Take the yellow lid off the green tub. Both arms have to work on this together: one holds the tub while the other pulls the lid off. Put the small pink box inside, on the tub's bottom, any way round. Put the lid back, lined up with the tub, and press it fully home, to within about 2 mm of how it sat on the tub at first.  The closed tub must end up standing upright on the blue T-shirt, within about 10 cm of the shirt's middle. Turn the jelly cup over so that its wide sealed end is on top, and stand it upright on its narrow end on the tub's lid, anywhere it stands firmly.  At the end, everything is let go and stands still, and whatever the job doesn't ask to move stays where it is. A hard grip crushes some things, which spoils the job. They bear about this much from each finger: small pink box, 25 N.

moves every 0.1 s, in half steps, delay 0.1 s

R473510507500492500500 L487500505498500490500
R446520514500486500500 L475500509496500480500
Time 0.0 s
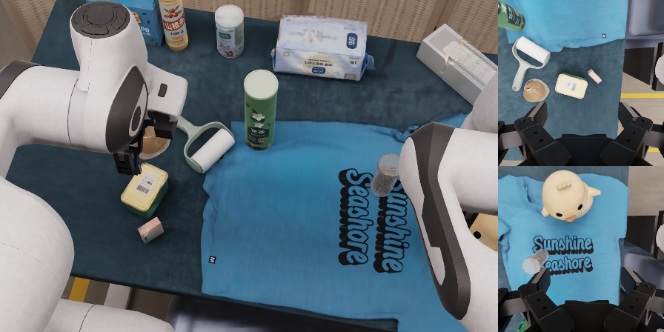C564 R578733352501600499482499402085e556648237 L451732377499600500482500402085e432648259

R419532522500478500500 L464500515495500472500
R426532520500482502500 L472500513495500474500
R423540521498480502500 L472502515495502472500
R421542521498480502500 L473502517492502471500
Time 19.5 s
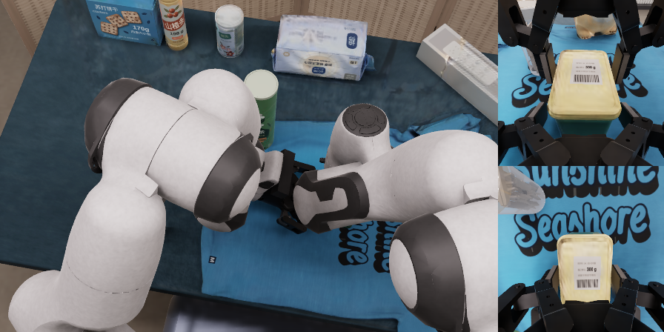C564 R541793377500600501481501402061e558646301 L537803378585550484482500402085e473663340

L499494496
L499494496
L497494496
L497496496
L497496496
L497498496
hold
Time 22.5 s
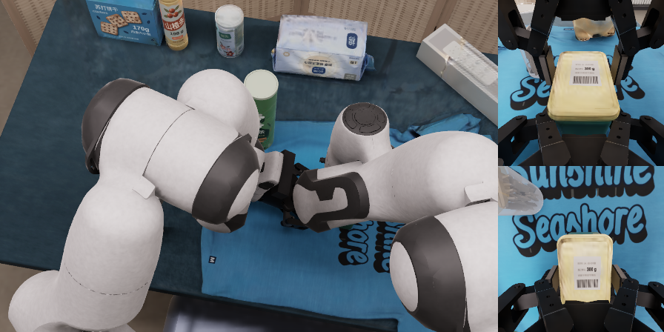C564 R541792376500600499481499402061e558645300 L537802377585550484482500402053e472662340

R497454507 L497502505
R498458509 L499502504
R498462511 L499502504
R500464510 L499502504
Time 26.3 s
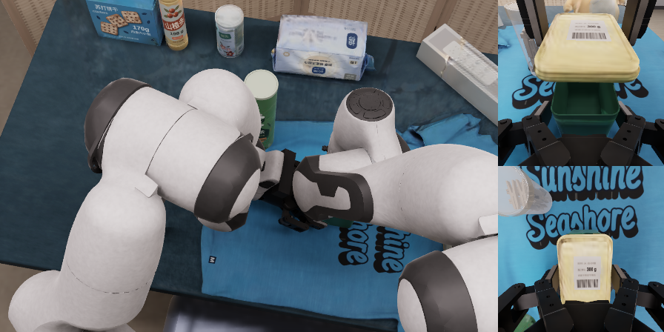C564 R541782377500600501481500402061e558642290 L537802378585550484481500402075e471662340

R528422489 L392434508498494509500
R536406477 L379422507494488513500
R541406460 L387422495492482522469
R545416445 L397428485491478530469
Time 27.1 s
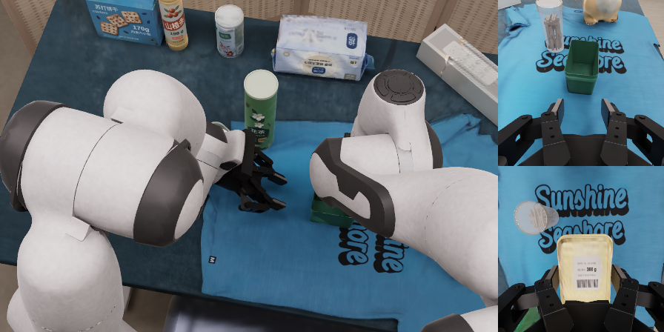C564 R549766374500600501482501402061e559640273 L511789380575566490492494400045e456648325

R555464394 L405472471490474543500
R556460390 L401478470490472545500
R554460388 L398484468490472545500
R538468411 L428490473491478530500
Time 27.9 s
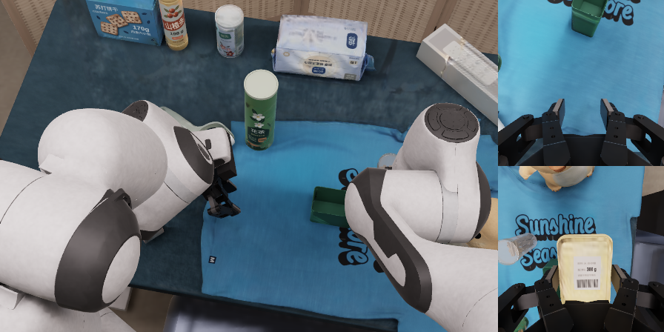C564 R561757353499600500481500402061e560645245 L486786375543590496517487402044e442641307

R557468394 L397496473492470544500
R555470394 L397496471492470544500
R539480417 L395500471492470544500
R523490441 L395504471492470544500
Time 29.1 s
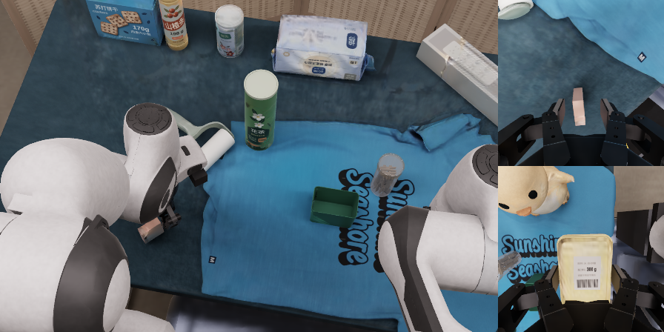C564 R572752336500600500481500402061e557659220 L452788369493600493551498414044e440640296

R496498501 L471516485492492514500
R496498503 L473516485492492514500
R496500503 L473516485490492514500
L473516485490492514500
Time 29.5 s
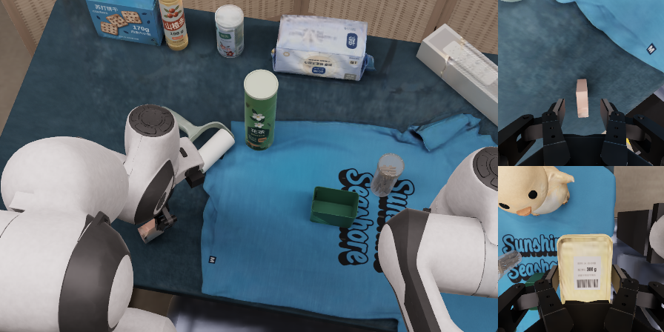C564 R571752335500600501482501402061e557659219 L448788369487599493553500415044e441640297

L479514488492492510500
L486512490493494507500
L491510494493496505500
L493508493493498505500
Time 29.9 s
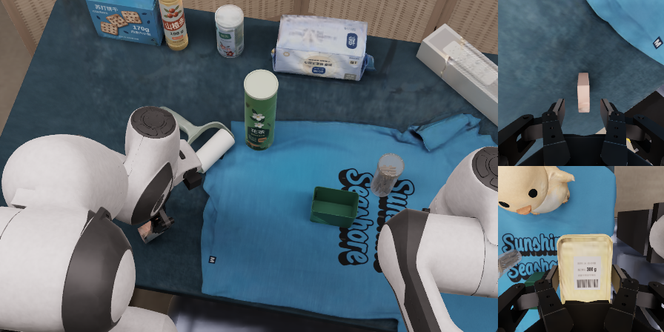C564 R571752336500600501482501402061e557659219 L446789368485598491555501417044e441640298

L493508495493498505500
L493508495493498503500
L495508497494498503500
L498506500
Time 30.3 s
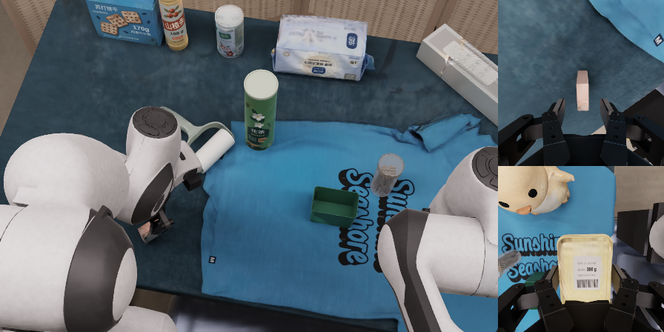C564 R571752335500600501482501402061e557659219 L446790367483598490556501417044e442640298

hold
hold
hold
R501498504
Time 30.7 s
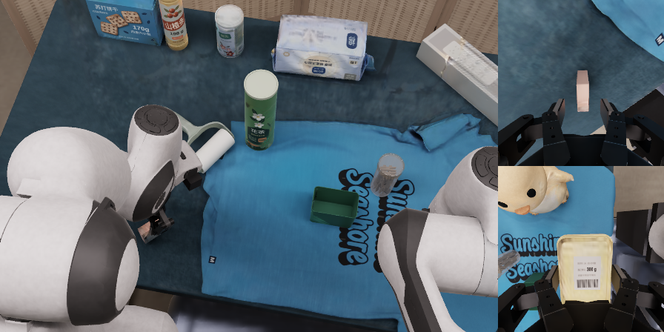C564 R571752335500600500482500402061e557659220 L445791367483598488556500417044e442640300

R501498504
hold
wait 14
L497514496
L497524494
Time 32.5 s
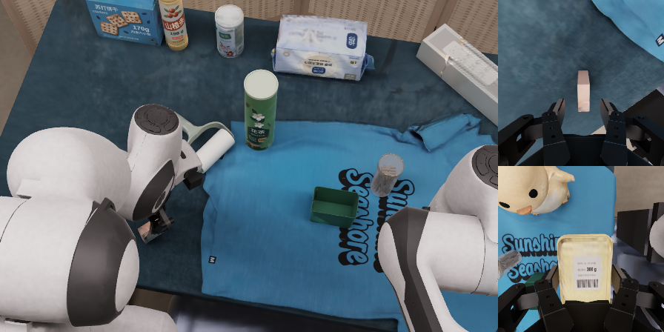C564 R571752336500600501481500402061e557659220 L445790367483598488556500417044e442640300

L497532496500498500500
L500532500
L503534504
L505536505
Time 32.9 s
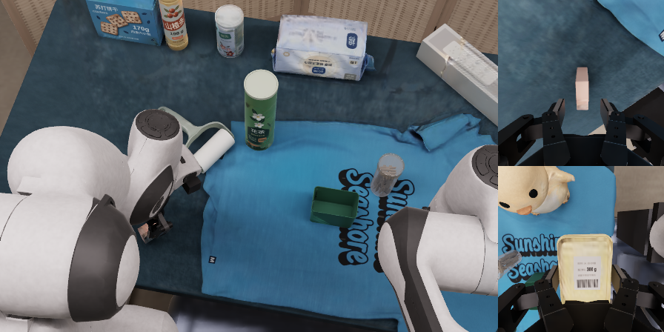C564 R571752336500600501481500402061e557659220 L444792366481597488556501417044e442640301

L505536505
L505538505
L505538505499496496500
L505536507
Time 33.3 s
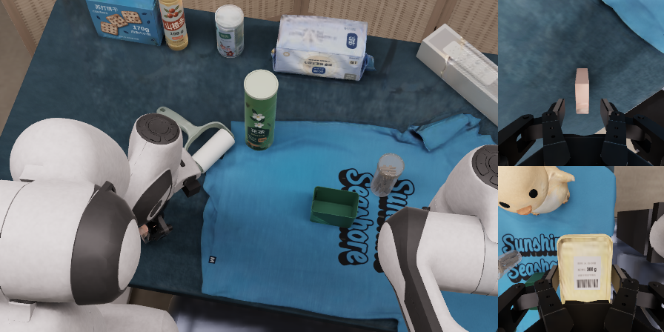C564 R571752336500600501481500402061e557659220 L444795365481597488556501417044e442641305

L508528509
L508522511
L508518513
L507516515
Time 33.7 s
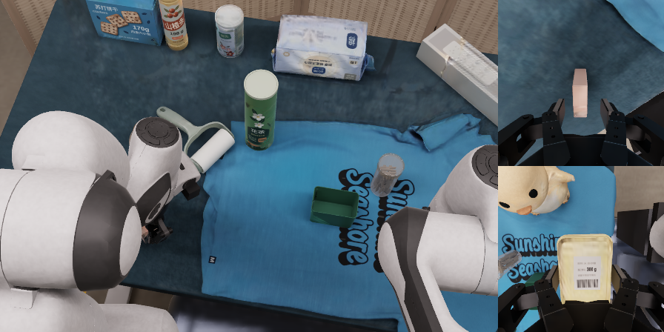C564 R571752336500600501481500402061e557659220 L444797364481597487557500418044e442641308

L507514515
L506514511
L505512507
L503508504
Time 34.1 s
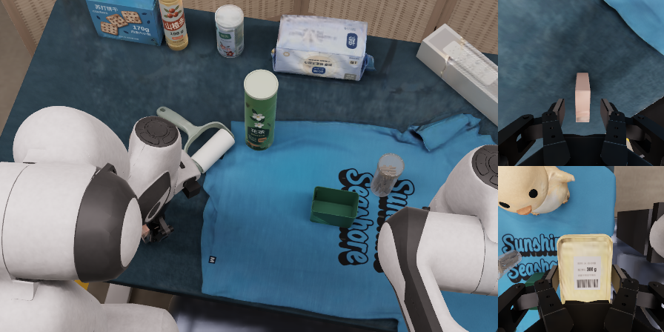C564 R571752336500600501481500402061e557659220 L444798366482598488558500418044e442642310

hold
hold
L500496500
L500494500
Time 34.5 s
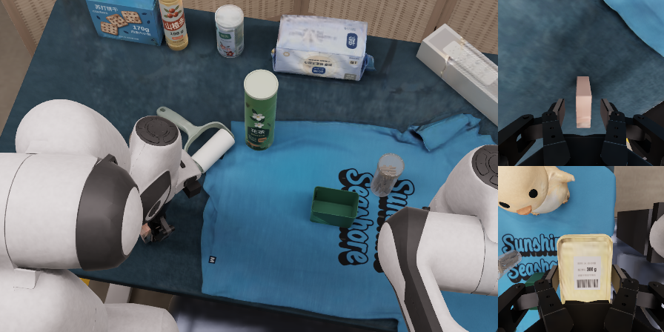C564 R571752336500600501481500402061e557659220 L445800366483598487558499418044e441642313

L500494498
L500494498
L500494498
L498494498
L498494498
L498496498
L497496496
L499498494
L499500494
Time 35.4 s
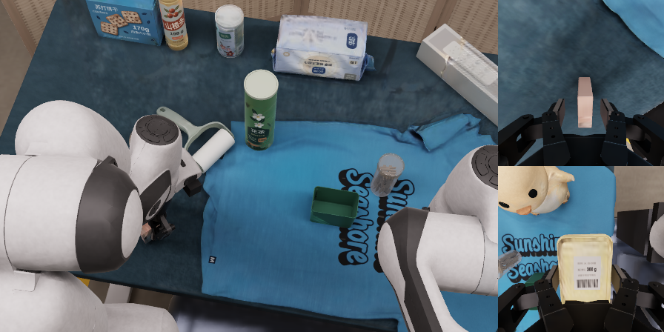C564 R571752336500600500481500402061e557659220 L445799367483598488558500418044e442642312

L499500494
L499500496
hold
hold
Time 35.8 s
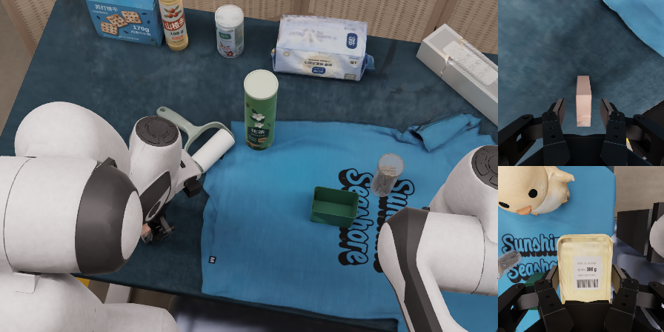C564 R571752336500600500481500402061e557659220 L445799366483598488558500418044e442642312

hold
L500500500500500500473
L500500500500500500473
L500500500500500500476
L500500500500500500485
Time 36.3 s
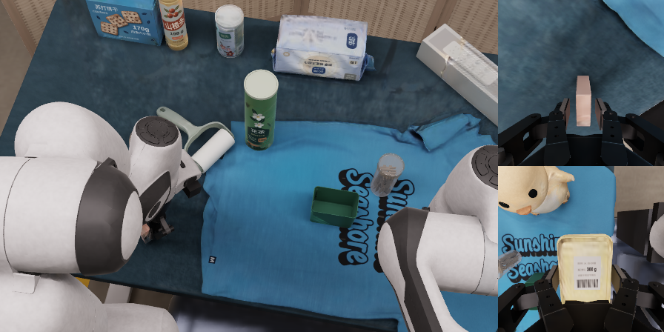C564 R571752336500600500481500402061e557659220 L445799366483598488558500418028e442642312

L500500500500500500493
hold
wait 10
L500470500
L500440500
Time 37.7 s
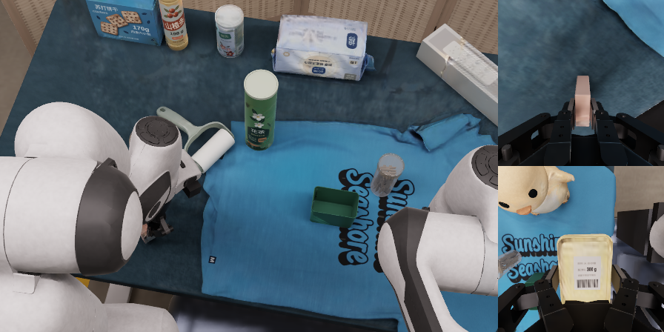C564 R571752336500600500481500402061e557659220 L444799366483598487558500418017e442641309

L500412500
L505392503
L506384501504506497500
L508384500504506497500
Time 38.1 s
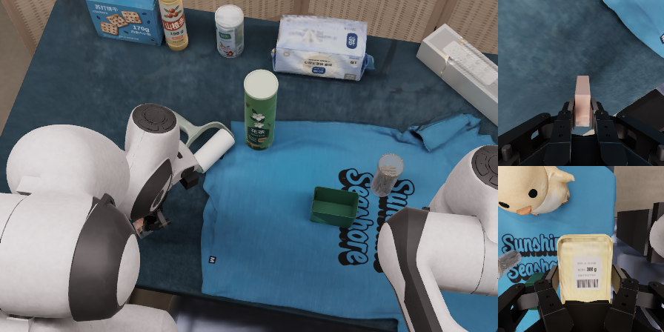C564 R571752336500600500481500402061e557659220 L444789366482597486559500420017e442640299

L508416499503506495500
L508448499503506495500
L508478499501504494500
L507496497497504493500
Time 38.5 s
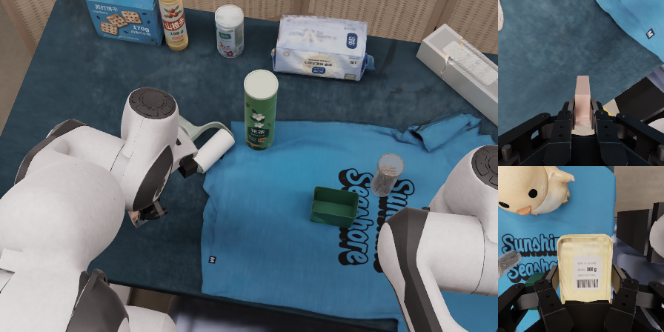C564 R571752336500600500481500402061e557659220 L444776367480597489559503419017e441641282

L507504495497504493500
L507504497497504493500
L506504499497504494500
L506502501
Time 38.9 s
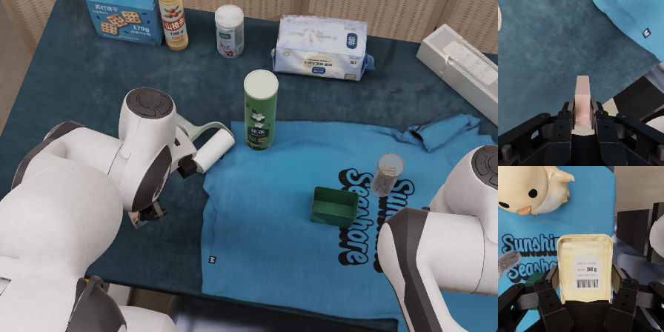C564 R571752336500600500481500402061e557659220 L444776366482598488558501418017e441641281

L505502503
L503502504
hold
hold
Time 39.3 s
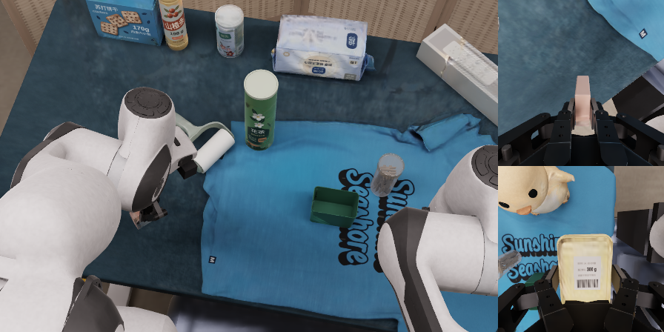C564 R571752336500600500481500402061e557659220 L445776366483598488557500418017e440641281

hold
L501500504
L501500504
L501498504
L501498504
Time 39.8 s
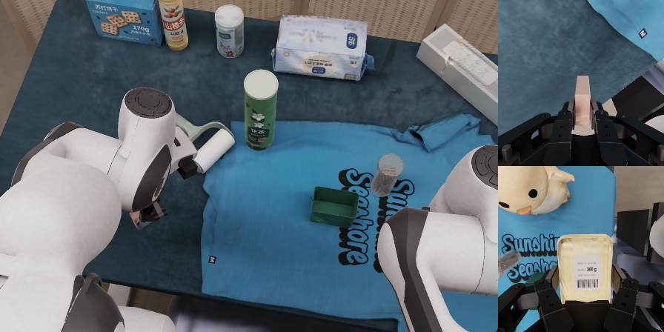C564 R571752336500600501481500402061e557659220 L445776366483598488557499418017e440641282

hold
hold
hold
hold
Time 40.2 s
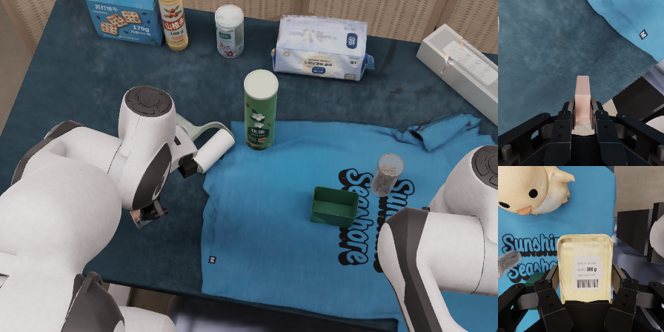C564 R571752336500600501481501402061e557659220 L445776366483598488557500418017e440641282

hold
L508498509500502502500e501498508
L532494531501512504500e506496531
L577488561500528508500e514494564
L635484590500546512500e526494605
L699488605499562514500e543498640
L757498600496572513500e562508667
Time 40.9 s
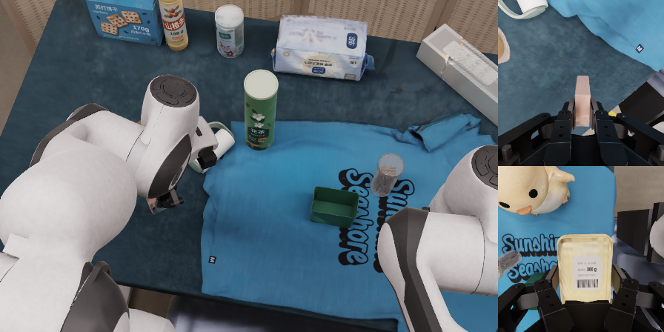C564 R571752336500600501481501402061e557659220 L456774374480598492545502411017e442641288

L700508570496552511500e553510639
L727520549496552509500e566524642
L747528527495554505500e577536640
L781526502496558501500e589548636
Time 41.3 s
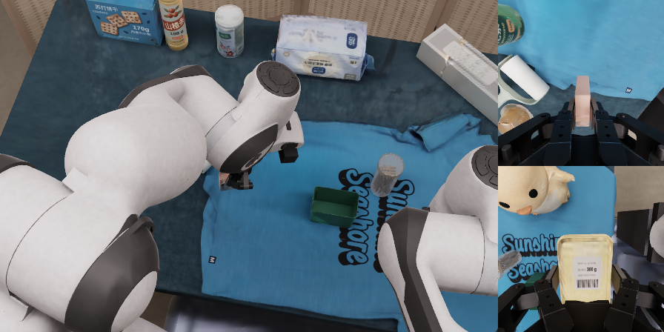C564 R571752336500600501481501402061e557659220 L495773384476597499510502401017e451642308

L717520496498540500500e570540603
L705520477498536498500e570544589
L668518474498528498500e562542572
L631512481500522498500e549536556
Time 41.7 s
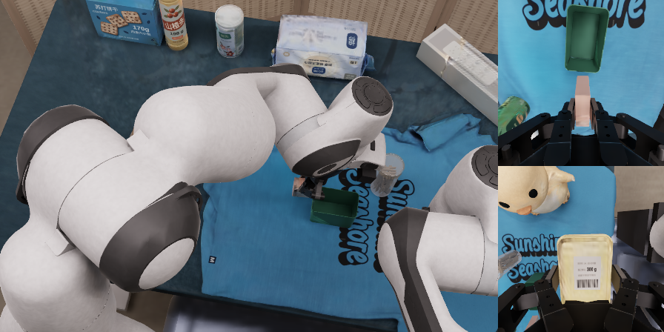C564 R571752336500600501481501402061e557659220 L526776379479598502489500401017e460647319

L584506490500512502500e534526538
L539502503503506504500
L512498512
L501494514505500503500
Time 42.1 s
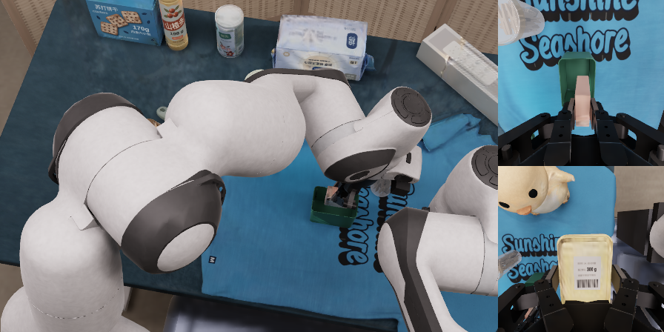C564 R571752336500600501481501402061e557659220 L539778376481598501481498402017e465650325

L498494513505500503500
L498492511505500503500
L500494508
L501496504
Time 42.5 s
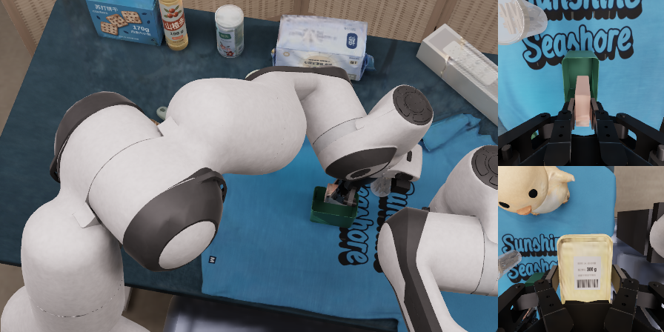C564 R571752336500600501481501402061e557659220 L539777378480598503481499402017e465651325

hold
hold
hold
hold
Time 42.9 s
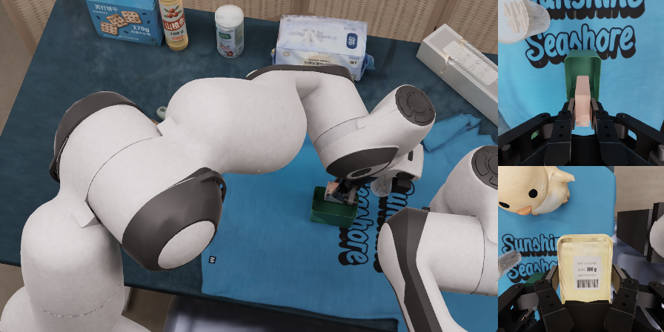C564 R571752336500600501481501402061e557659220 L539777378479598503481500402017e465651326

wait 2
L500520500
L502540500
L502538500
L506548499
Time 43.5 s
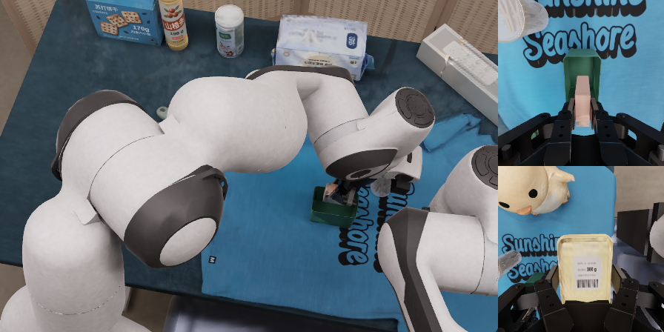C564 R571752336500600501481501402061e557659220 L539779377478598503481499402017e465651327

L511548502
L511546504
L509534506
L509530506
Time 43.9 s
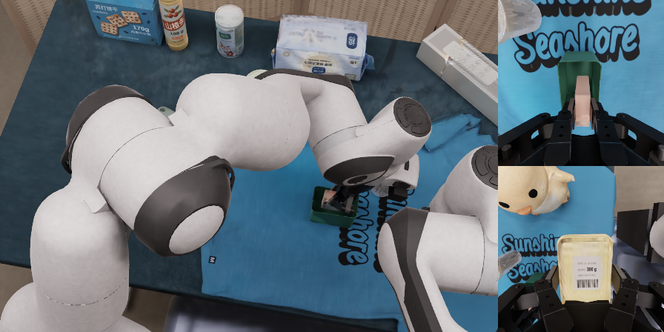C564 R571752336500600501481501402061e557659220 L539786377478597502481498402017e467654330

L510524508
L510524508
L509524506
L509524506
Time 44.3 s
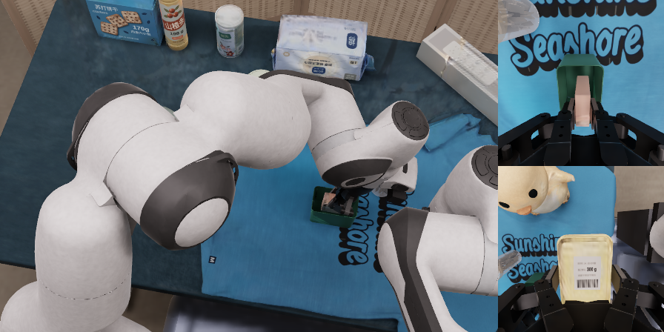C564 R571752336500600501481501402061e557659220 L539789377478598502482498402017e468655332

L509526504
L509522504
L509516504
L507510505
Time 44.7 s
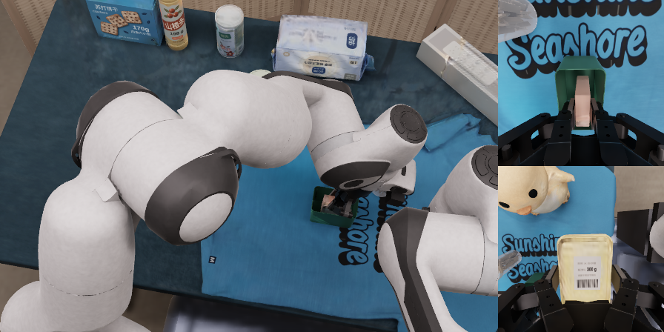C564 R571752336500600501481501402061e557659220 L539792377478598502482498402017e469657334

L507506507
L507504507
L505502505
hold
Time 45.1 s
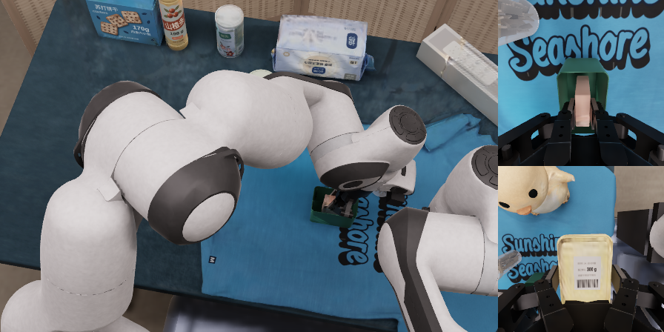C564 R571752336500600501481501402061e557659220 L540792378479598503482499402017e470657334

hold
hold
hold
hold
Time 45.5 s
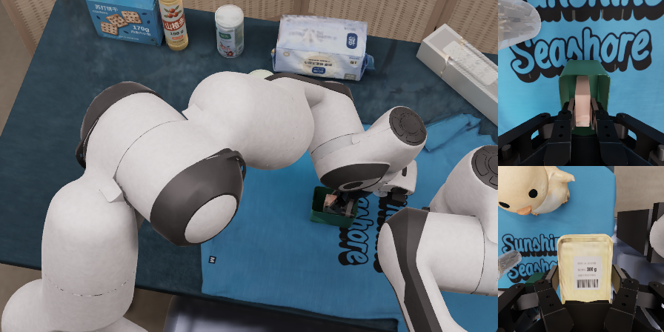C564 R571752336500600501481501402061e557659220 L540793378480598503481499402017e470657334

L498500498500500500505
L498498498500500500505
hold
hold
hold
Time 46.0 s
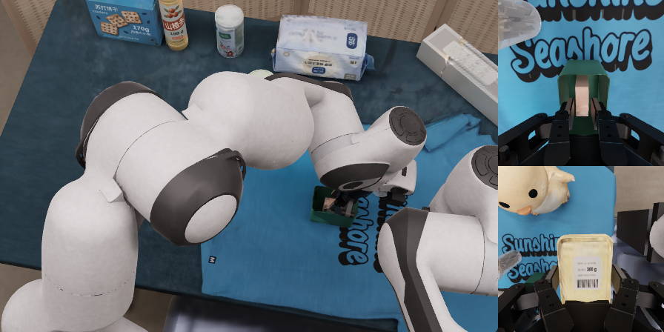C564 R571752336500600501481501402061e557659220 L540793378480598503481499402022e470657333

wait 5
L487472496502496500500
L477446496502492500500
L450434493502482498500
L427432489502472498500
L426446485500474498500
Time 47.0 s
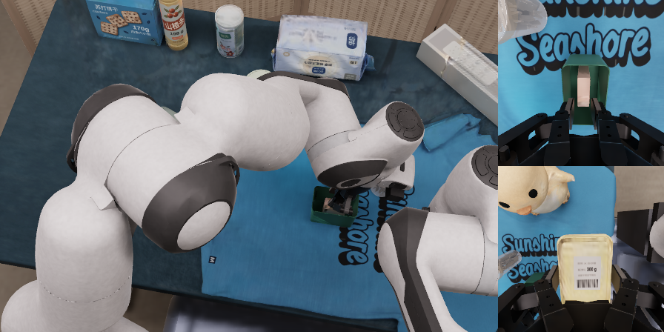C564 R571752336500600501481501402061e557659220 L538788379481598504485501401022e467654330

R498502502 L415462483500470498500
R495504505 L411474482499466496500
R494506509 L409482483501464496500
R489512518 L405486492501462494540
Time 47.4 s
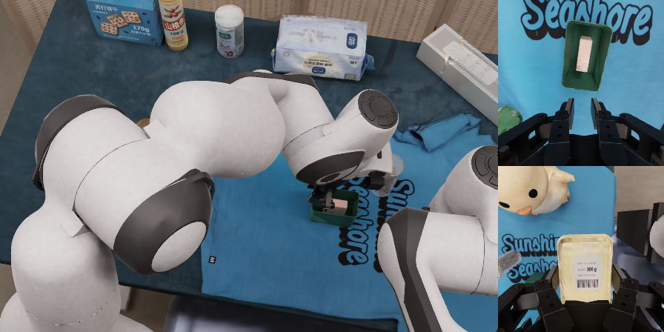C564 R571752336500600501482501402061e557659220 L524782378481598502502502400022e460648322

R485516527 L402488500503460493540
R481522530 L405488506503460493540
R473528538501502504490 L407490516503460493540
R468532545 L409492523503460493540
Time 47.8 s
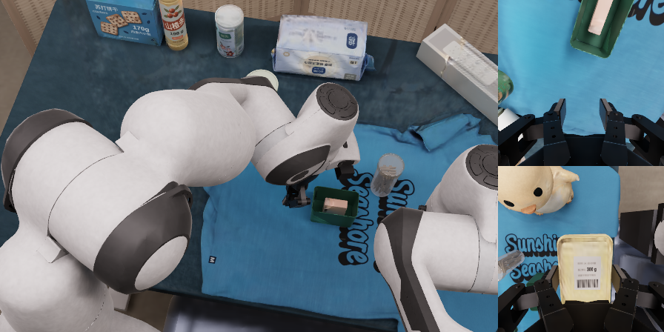C564 R571753338501600502482502402061e557657222 L512781379483598500518503402046e456645317

R464532547501502506490 L413494527503460493535
R462534548 L414494530503460493527
R461534550501502506490 L414496530503460493519
R461532552501502506490 L418496532503460493511
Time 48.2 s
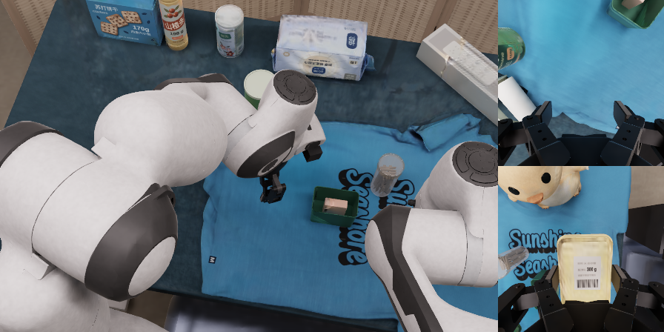C564 R568757343501600504482504402061e559652229 L498781384485599499537504407078e452643314

R461530554499502506490 L418496532503460493500
R462530556499502506490 L419496534503460493500
R462528556499502506490 L421498533503460493500
R462530558499502506490 L419498534503460493500
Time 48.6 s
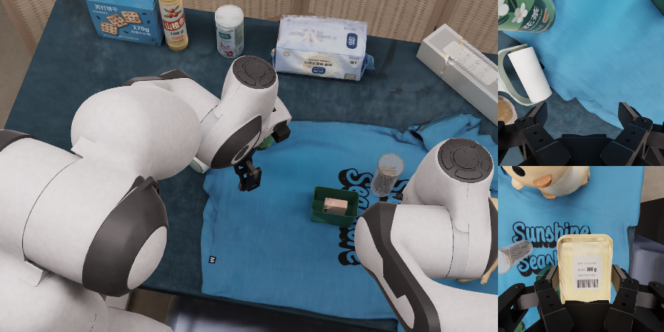C564 R564761348500600506482506402061e560648237 L485781390487599498554505416085e449643313

R462532558499502506490 L417498534502460491500
R462532558499504506490 L421498533502460491500
R462534558499504506490 L422500537502460491500
R463534560499504506490 L422504541503460493500
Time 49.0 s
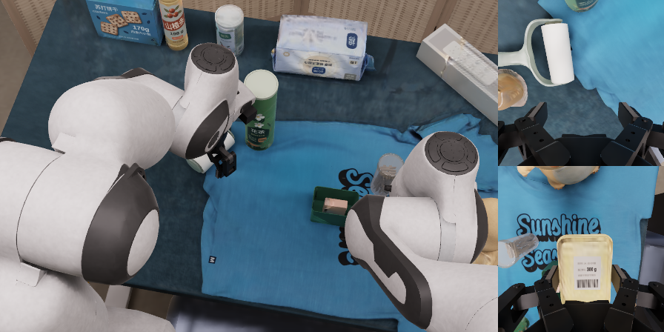C564 R560765355499600508482508402061e561644248 L470781397491600498571505429085e446643314

R464534558499504506490 L429506542503462493500
R463536560 L432514549503460493500
R463536560501504504490 L438522559500458492500
R462536558 L445530563500460492500
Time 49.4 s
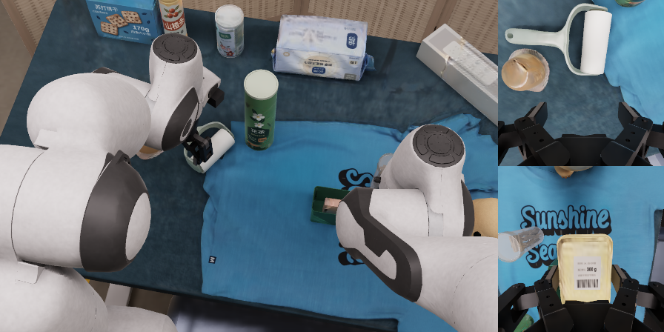C564 R558768360498600509482509402061e561641257 L459780402493600499581505442085e443643315

R462538558501502506490 L447538573500460492500
R462538558501502506490 L450544579500460492500
R464538558501504506490 L452548582499460492500
R464538556499504506490 L451550587499460492500
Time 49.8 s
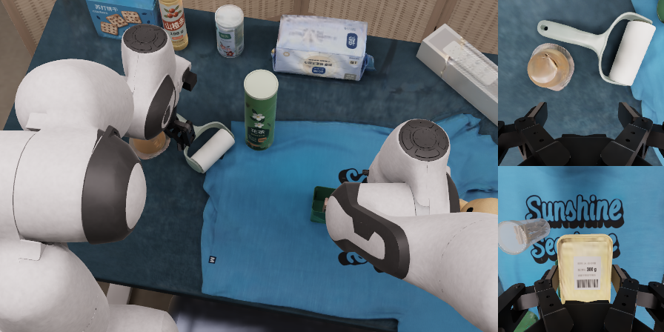C564 R554772366498599511482510402061e561640266 L450783410496600500591504459085e441645322

R463540552499504506490 L451550587500462492500
R464538547499504504490 L455546584500464492500
R469532540 L468540567499472494500
R466536535 L485530548499480494500
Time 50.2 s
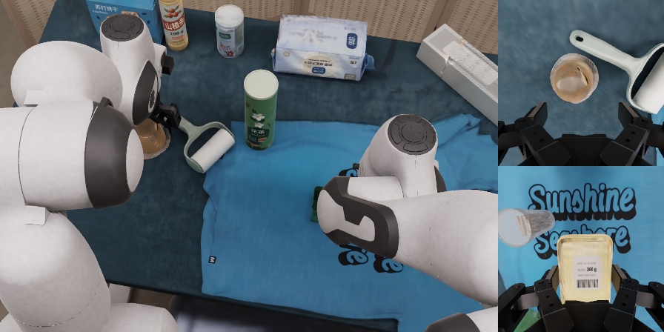C564 R550776371497599511482511402061e560640276 L441788420498600501597502477085e439649331

R466536533 L498522533499488496500
R463538531 L506516521499494496500
R470532526 L507512517
R474530523 L507510515
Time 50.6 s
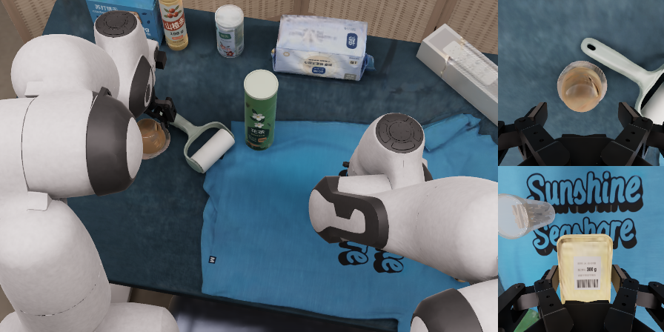C564 R547779373497599511482511402061e559641281 L440790422499600501598501480085e439650334

R478526523 L507510515
R478524523 L507510513
R477524521 L506508509
R475526521 L505506505
